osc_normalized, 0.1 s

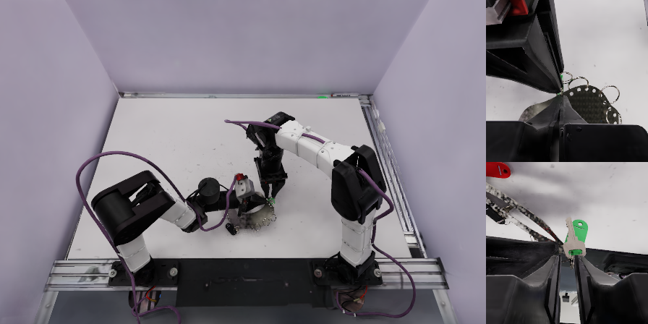R 223 -76 114, -19 4 -98, 14 -99 -6, 13. L 203 -56 99, 17 -98 -11, -98 -18 5, 1. Camera -110 11 854, 52 0 -86, 0 -100 0

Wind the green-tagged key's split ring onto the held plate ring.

[0.000, 0.000, 0.000, 0.000, 0.000, 0.000, 0.74, -0.010, -0.006, 0.006, -0.008, -0.005, -0.028, 1.00]
